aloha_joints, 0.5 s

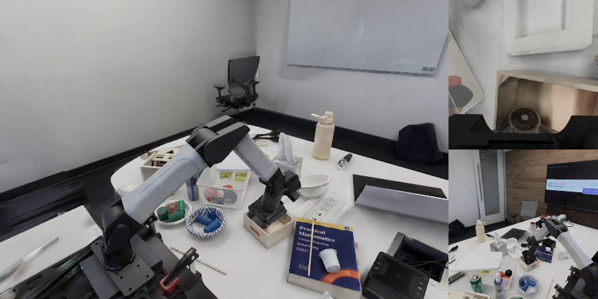R joints -17 151 99 -27 -24 -5, 446 -66 28, 27 34 -90, -10 -92 -38, 43. Camera -105 -469 663, 63 63 -44, 69 -72 -4
[-0.291, 2.635, 1.723, -0.478, -0.421, -0.095, 0.58]

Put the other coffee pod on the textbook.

[-0.293, 2.434, 1.717, -0.565, -0.305, -0.098, 0.43]
